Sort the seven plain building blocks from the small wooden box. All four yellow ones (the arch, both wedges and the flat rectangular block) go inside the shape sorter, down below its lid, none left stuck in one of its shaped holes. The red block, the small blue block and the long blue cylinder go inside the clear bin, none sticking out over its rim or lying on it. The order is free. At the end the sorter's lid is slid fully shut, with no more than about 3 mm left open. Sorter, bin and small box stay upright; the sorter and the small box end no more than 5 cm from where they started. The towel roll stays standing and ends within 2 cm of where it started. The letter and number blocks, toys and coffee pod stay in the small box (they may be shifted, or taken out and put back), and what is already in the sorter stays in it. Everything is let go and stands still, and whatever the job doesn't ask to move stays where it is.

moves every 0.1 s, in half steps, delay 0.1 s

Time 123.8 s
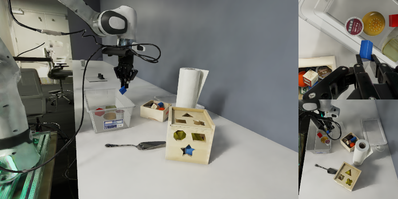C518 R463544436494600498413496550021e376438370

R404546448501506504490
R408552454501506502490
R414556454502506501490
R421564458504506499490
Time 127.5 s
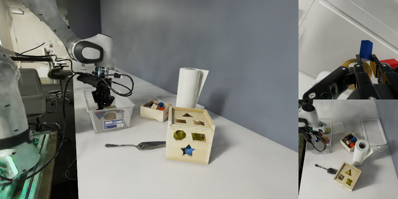C518 R440572425490600499415492553020e370438365

R500500500498500501511
R500500500498500501505
hold
hold
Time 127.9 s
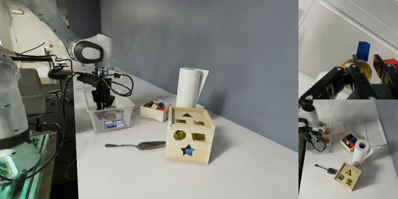C518 R439572425490600499415493553032e370438365

hold
hold
hold
hold
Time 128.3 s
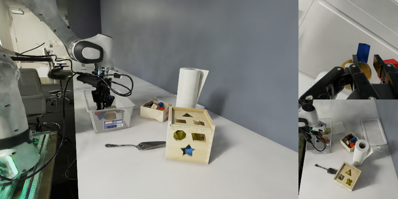C518 R439572425490600498415492553032e369438365

hold
R504472501
R506444500
R511420503
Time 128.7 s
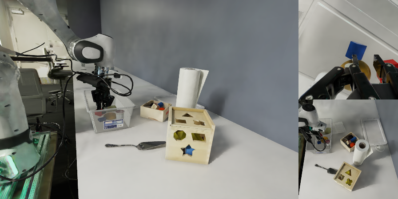C518 R439571425489599498415492553032e369438365

R516402504
R529404513
R541412520
R557430532
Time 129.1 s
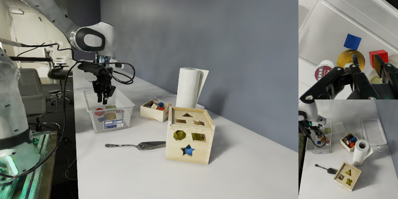C518 R441557428490599498415492553032e365439362

R567446539
R576464547
R582480554
R587492558496498507514
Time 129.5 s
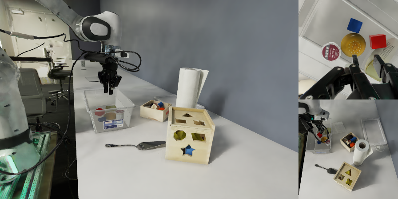C518 R449548435492600499415493553032e369439365

R590500562495498510514
R593504563495498512512
R595508564495496512500
R597510562493496512500
